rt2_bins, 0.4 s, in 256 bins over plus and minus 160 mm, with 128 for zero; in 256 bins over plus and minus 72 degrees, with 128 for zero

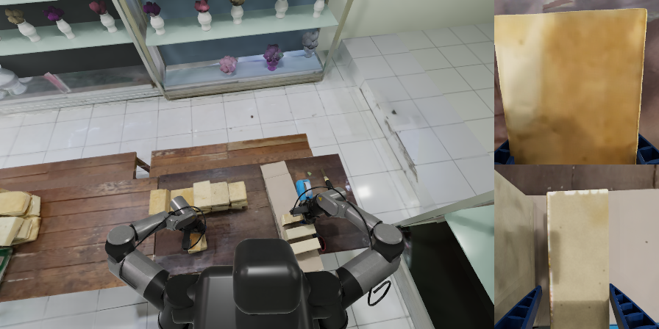R 335 -269 107, -8 32 -95, 98 21 -1, 58. L 265 293 80, -21 2 -98, 8 100 0, 78. Camera 74 8 1259, 45 0 -89, -2 -100 -1

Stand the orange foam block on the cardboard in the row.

0 129 122 145 128 128 128 109 128 129 128 128 128 128 163
